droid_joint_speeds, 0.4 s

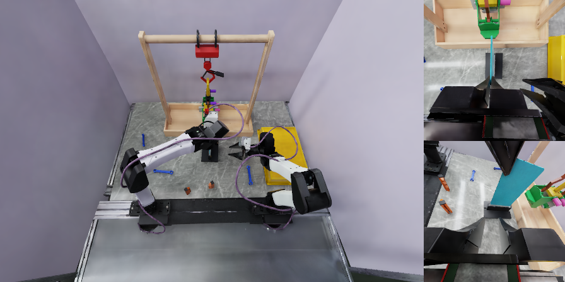R joints 11 74 26 22 -64 -39, 257 -104 153, 19 96 -18, 95 -14 27, 35. L joints -58 98 88 -47 -37 -42, 297 7 217, 76 -4 -65, -5 -100 0, 3. Camera -184 0 968, 53 -1 -85, -1 -100 0

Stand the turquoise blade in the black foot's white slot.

[0.00, 0.00, 0.00, 0.00, 0.00, 0.00, 0.59, 0.00, -0.01, -0.16, 0.14, 0.00, 0.00, 1.00]
